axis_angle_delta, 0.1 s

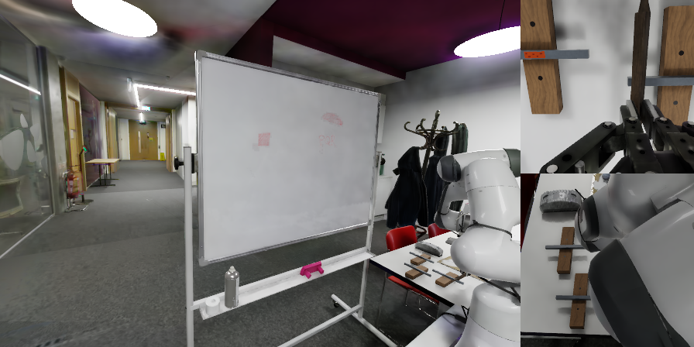R 526 202 78, -2 -3 -100, 4 100 -3, 11. Camera -859 -121 665, 49 86 -13, 87 -49 4

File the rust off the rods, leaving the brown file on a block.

position: -2.7 -8.3 0.5; rotation: 0.77 -0.38 0.52 1.9; gripper: 0.0
